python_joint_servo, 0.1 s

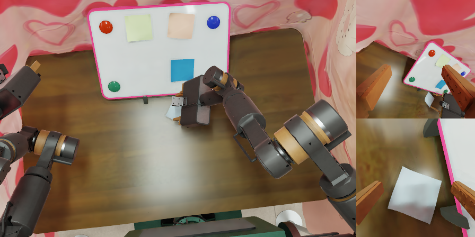R joints 21 125 82 70 -103 -42 74, 424 1 58, 9 51 -85, 98 -20 -2, 72. L joints -143 -99 111 -139 -6 143 -58, 480 346 372, 73 -19 -65, 21 -84 49, 53. Camera 199 24 1132, 17 -2 -98, -11 -99 0
right.servo_j([0.366, 2.180, 1.440, 1.221, -1.804, -0.734, 1.292])
right.gripper.move(0.072)
left.servo_j([-2.502, -1.727, 1.941, -2.433, -0.113, 2.494, -1.005])
left.gripper.move(0.053)

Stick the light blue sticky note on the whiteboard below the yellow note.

right.servo_j([0.370, 2.184, 1.430, 1.213, -1.839, -0.739, 1.289])
left.gripper.move(0.052)
